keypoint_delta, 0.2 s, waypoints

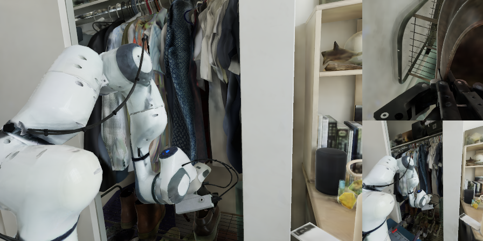R 89 516 790, 42 85 31, -90 34 28, 6. Camera 481, -1 17 99, 100 7 0

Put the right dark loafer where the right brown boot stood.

R555483500504496501516492499
